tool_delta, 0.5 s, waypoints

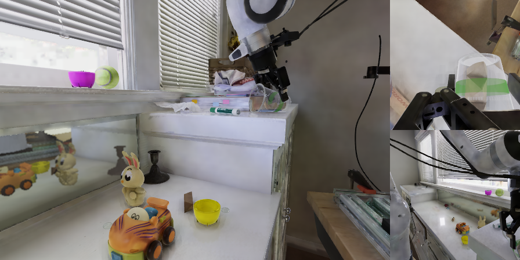R 269 11 693, 43 90 10, 25 -2 -97, 68. Camera 267, 0 16 99, 100 0 0

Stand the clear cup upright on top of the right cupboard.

R494496511500500503501
